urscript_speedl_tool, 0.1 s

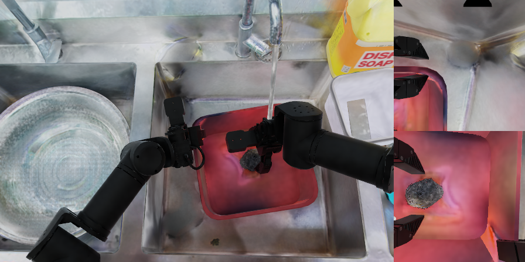R 110 1039 307, -14 99 -3, -18 0 98, 80. L -82 1012 367, 1 92 38, 99 -7 14, 31. Camera 1100, -6 93 35, 100 7 0

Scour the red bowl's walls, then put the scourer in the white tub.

speedl(in_tool([-0.004, 0.003, 0.052, 0.00, 0.00, 0.00]), a=5) # right
rq_move(66) # right
speedl(in_tool([0.000, 0.000, 0.000, 0.00, 0.00, 0.00]), a=5) # left
rq_move(184) # left
